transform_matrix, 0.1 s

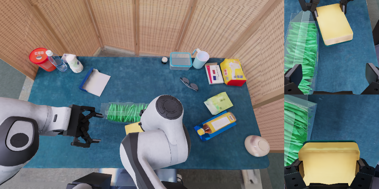R 346 -15 183, -5 16 -99, -93 -36 -2, 60. L 318 160 266, 6 -64 -77, -99 -10 0, 85. Camera 252 -10 841, 37 3 -93, 11 -99 1
right matrix: 0.362 -0.931 -0.046 0.346 -0.917 -0.365 0.162 -0.015 -0.168 -0.016 -0.986 0.183; gripper: 0.060
left matrix: 0.079 -0.995 0.062 0.318 -0.761 -0.100 -0.641 0.160 0.644 0.003 -0.765 0.266; gripper: 0.085

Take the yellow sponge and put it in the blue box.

right matrix: 0.169 -0.985 -0.030 0.333 -0.971 -0.171 0.168 0.010 -0.171 0.001 -0.985 0.214; gripper: 0.021
left matrix: 0.080 -0.995 0.062 0.320 -0.764 -0.101 -0.637 0.141 0.640 0.003 -0.768 0.265
